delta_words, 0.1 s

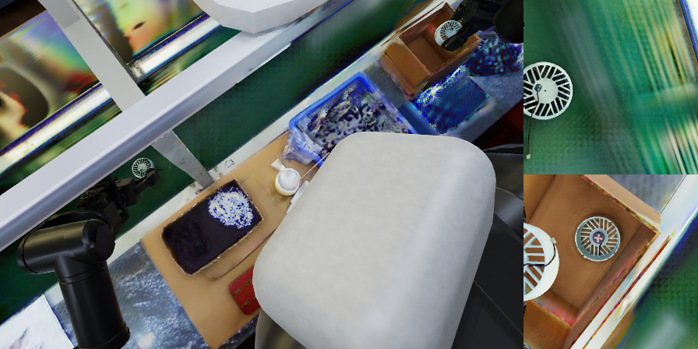R 520 678 553, 7 95 29, 31 -30 90, 65. L -362 781 176, -14 82 56, 97 0 24, 92. Camera 852, 0 98 22, 100 0 0

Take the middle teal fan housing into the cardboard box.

R right 14 down 2 away 12 cw 2 tipright 3 close 11 L right 0 tipaway 0 close 1
